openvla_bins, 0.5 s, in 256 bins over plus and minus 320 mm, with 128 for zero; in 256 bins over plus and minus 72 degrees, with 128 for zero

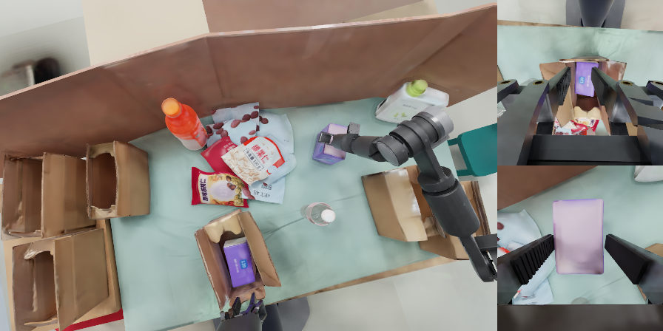R 269 -72 763, 6 -14 99, 97 26 -2, 73. L -6 331 607, 10 8 99, -95 30 7, 32. Camera 868, 0 -12 -99

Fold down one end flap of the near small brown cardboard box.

128 127 134 128 128 128 254 131 140 127 130 132 124 29
